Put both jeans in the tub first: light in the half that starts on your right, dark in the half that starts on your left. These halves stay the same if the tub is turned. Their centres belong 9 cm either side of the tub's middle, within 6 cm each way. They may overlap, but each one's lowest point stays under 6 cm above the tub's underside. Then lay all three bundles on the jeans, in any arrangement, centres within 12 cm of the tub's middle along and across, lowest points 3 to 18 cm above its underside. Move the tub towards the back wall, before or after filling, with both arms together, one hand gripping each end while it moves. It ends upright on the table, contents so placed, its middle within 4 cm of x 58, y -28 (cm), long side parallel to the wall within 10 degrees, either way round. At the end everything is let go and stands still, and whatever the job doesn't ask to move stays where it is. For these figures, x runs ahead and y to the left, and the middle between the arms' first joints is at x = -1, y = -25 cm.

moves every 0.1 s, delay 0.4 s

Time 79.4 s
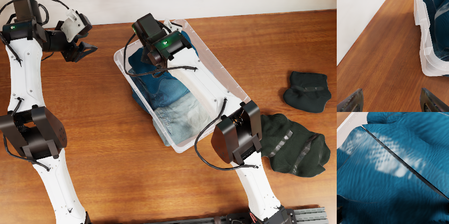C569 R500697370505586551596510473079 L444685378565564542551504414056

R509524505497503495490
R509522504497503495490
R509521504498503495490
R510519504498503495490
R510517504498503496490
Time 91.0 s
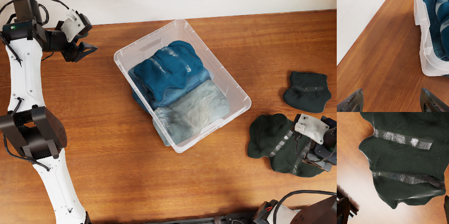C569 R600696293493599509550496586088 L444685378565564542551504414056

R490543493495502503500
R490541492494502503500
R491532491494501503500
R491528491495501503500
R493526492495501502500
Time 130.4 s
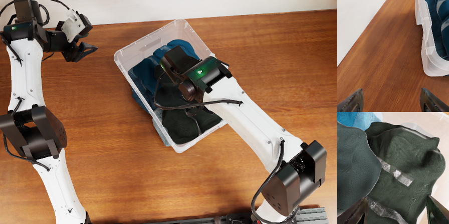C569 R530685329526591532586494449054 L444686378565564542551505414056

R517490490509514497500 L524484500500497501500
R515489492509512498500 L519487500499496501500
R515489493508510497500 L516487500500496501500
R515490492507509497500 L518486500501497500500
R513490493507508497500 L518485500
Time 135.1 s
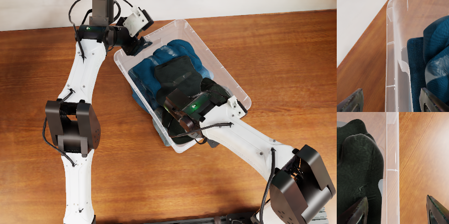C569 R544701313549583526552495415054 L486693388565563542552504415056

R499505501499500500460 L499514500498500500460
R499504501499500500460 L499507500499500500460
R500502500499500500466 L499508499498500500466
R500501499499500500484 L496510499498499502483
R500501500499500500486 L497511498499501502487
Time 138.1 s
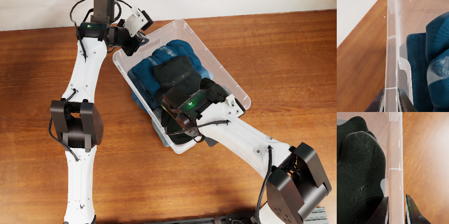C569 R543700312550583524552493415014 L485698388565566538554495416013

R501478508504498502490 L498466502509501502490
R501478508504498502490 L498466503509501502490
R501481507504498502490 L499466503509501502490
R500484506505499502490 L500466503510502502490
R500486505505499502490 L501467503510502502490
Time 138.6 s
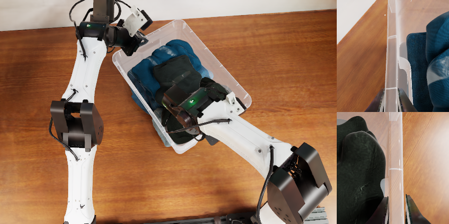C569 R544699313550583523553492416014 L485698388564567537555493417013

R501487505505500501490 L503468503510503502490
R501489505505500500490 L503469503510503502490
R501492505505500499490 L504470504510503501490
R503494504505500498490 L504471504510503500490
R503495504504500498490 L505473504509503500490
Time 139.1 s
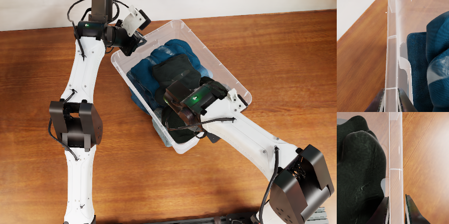C569 R543696314548585523554492417013 L484697387564568537557492418013

R503496503504501498490 L505477503508503499490
R503499502502501498490 L505484503506503499490
R502502501 L505490501503502499490
R502503499 L504494500
R502504499 L504496499
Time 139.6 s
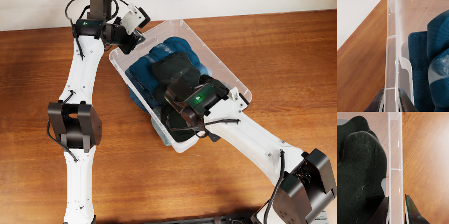C569 R543694314546585525555495417013 L483694387562568539557496418013

R502504499 L504498499
R502505499 L504501498
R502505499 L504500498
R502505499 L504501498
R502504499 L504501498
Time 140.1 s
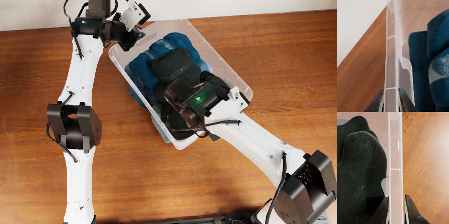C569 R543693315546584528555498416013 L483690389562566542556501417014

R502504499 L504501498
R502504499 L504500499
R502504499 L503501499
R502504499 L503501499
R502504499 L503502498
R502504499 L503502498
R507502508499494498490 L495500496499495498490
R513500518499489498490 L487498493499490498490
R517498526498483499490 L480496488498484498490
R518495528498480499490 L475490484497482498490
R518493530499480499490 L476485482497481498490
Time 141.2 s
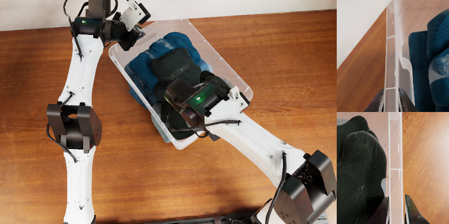C569 R543693315546584528555498416013 L483690389562566543556501417014

R517492531500480499490 L478484483498481497490
R515494535500480499490 L479486485498482497490
R513496539499480498490 L480489488498482497490
R509498528499485498490 L486492490498487496490
R505497532500485498490 L484494492498485496490
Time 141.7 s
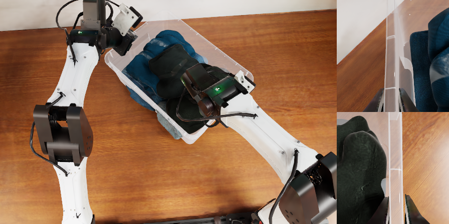C569 R548693325541584534568496427013 L476691387552566553569503428015

R504497540501483497490 L481494494499483496490
R502496536502485497490 L482492495500484496490
R500494539503484497490 L482489495500483496490
R499492543503483498490 L481487494500481496490
R498492539503485497490 L483487495501483496490
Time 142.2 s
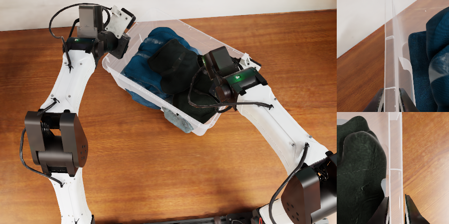C569 R553692337532586540581497442013 L471689384542567561580504441015

R497492542504484497490 L483487495501482496490
R497491544504483497490 L483488494502481496490
R497491540504485497490 L485488495502483496490
R496490542505484497490 L486487495502481496490
R495489545505483497490 L486487494502480496490
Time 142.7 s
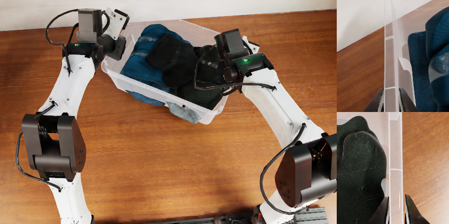C569 R555694352523587544590497457013 L465690384530568566589504455015

R495489540505485497490 L488488495502481496490
R494488542506484497490 L489488494502480496490
R494487544506483497490 L490489493502479496490
R493487540506485497490 L491489494503481496490
R491487542506484497490 L491490493503480496490
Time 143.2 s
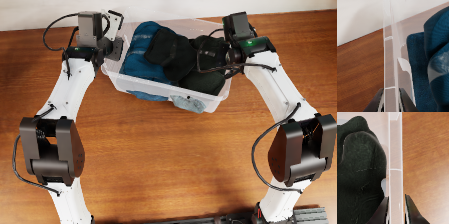C569 R554695366514588546596499473013 L461690383520568570595504469015

R490486544506483497490 L491490491503479496490
R490487538507485497490 L493489492504481496490
R489491537507485498490 L493491492504481497490
R489492537507485498490 L494495491504481497490
R489491532507487498490 L494494493504483497490
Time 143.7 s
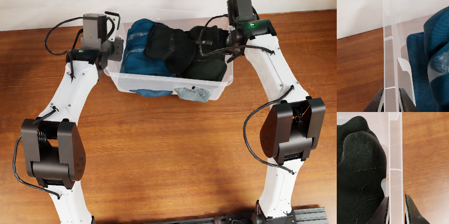C569 R553696380506588547599499489013 L459691381508569572599505485015

R490498523508491498490 L494499496505486497490
R491500515508494498490 L494504498505489497490
R492502512507495498490 L494507499504490498490
R492501508505496497490 L494505497503491498490
R493502506505496497490 L494508496502491497490
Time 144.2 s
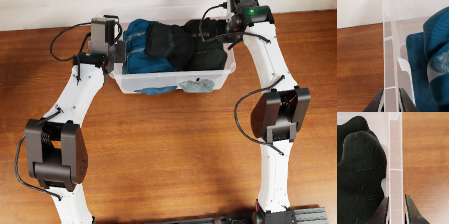C569 R552699391499588547600500502013 L458692379498569572600505498015

R493503506505496497490 L495510497502492498490
R494505504504497497490 L495511497502492498490
R495507502503497496490 L495515495500492498490
R495509500502497496490 L495518494499492497490
R495511499502497496490 L495520494499493497490
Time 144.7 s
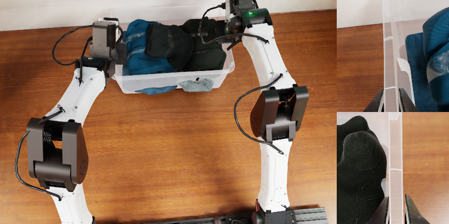C569 R551702394496587550600502505013 L458694380496567574600505501014

R495512499502497495490 L495521493498492498490
R495512498501497495490 L495520493497492498490
R495511498500497495490 L495520492497492497490
R495511498500497495490 L495520492497492497490
R495511499500497495490 L495520492497492498490
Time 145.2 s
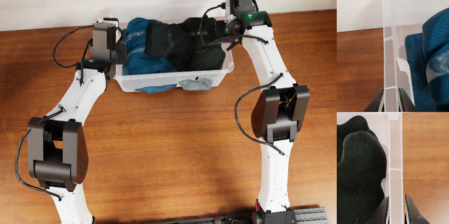C569 R551702395495585552600502505013 L458694381496564577600505501014

R495511499500497495490 L495520492497492498490
R495511499500497495490 L495520492497492497490
R497510498500498496490 L495518492496493498490
R498510498499498496490 L495516493496494498490
R498510498499499497490 L496513495497495499490
R498510498499499497490 L497511496497496499490
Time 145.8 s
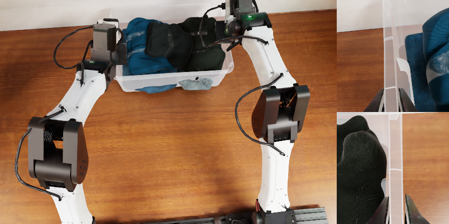C569 R551703396496584553600502505013 L458695381496564577600504502014

R499510498 L497508497498497500490
R499510498 L497508497498497500490
R499510498 L498508498
R499510498 L497507498
R499510498 L498507498
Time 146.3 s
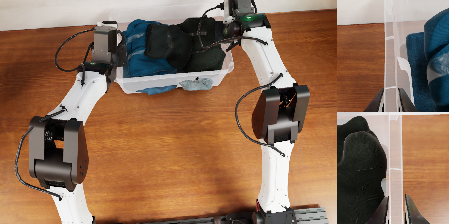C569 R551702396497584554600500507013 L457697380495565576600502505014

R499510498 L498507498
R499510498 L498507498
R499510498 L498507498
R499510498 L498507498
R499510498 L498507498
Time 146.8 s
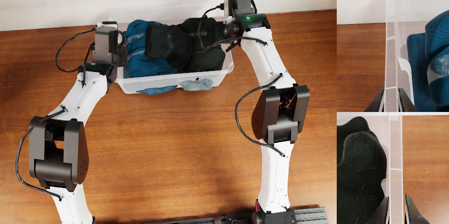C569 R551702396497584554600499507013 L457697380494564576600501507014

R499510498 L498506498
R499510498 L498506499
R499510498 L498506499
R499510498 L498506499
R499510498 L498506499
R499510498 L498506499
R499510498 L498506499
R499510498 L498505499
R499510498 L498505499
R499510498 L498505499
R499510498 L498505499
R499510498 L499505499
R499510498 L499505499
R499510498 L499505499
R499510498 L499505499
R499510498 L499505499
R499510498 L499505499
R499510498 L499504499
R499505499498500498535 L499502499499500501535
R500501500498500498535 L500500500499500501535
R497501500498499502524 L500498502500500499524
R486498502498497510500 L499496505502499496500
R483480491499496512500 L501481491503499495500
R484462480499496513500 L504467475503499494500
R485446470500496513500 L506453463504499494500
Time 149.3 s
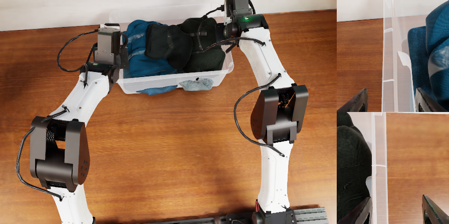C569 R555703395508584554599488504046 L458698378491567574600506506047

R485428466502496514500 L508440462507498493500
R485419466505497515500 L507439463508498493500
R484420466505497516500 L507445461507497492500
R481443476504496516500 L504464476505496492500
R477466488503496517500 L502479491505496491500
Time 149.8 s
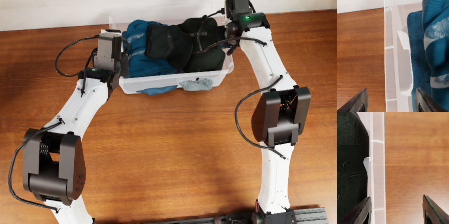C569 R556699388511587549599484505047 L459693368491569572599510504047

R476480495502496517500 L500492501504496492500
R476484496501495517500 L500496502503496492500
R476484496501495517500 L500495502503496492500
R475483496501495517500 L500494503503497491500
R474483498502495517500 L501495503503498492500
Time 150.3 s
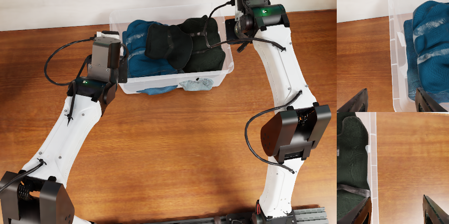C569 R559680380513585552598483504047 L461677356491566575599510503047

R475486498502495516500 L500495502502499494500
R477491497501495515500 L500495501502499496500
R480494497500494512500 L499496501
R483497498499495510500 L498496501
R486500499499495508500 L498498501
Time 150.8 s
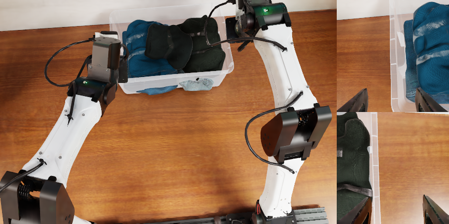C569 R558678380511585552599485503047 L461678356492566575600506506047

R490501499499496506500 L498500500
R493503499499497503500
R497503499
R500503500
R500503500
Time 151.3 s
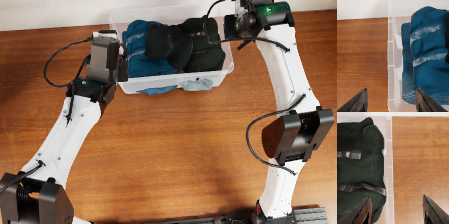C569 R553676379502584554600495506047 L461677356493565575600503506047

R501503500
R501503500
R501503500
R501503500
R501503500
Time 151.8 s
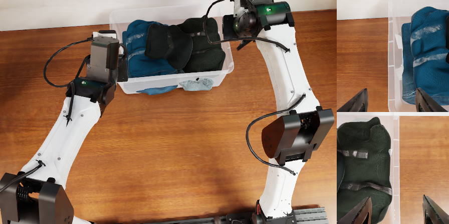C569 R552676379498585553600497507047 L461677356493565576600503507047

R501503499
R501502499
hold
hold
hold
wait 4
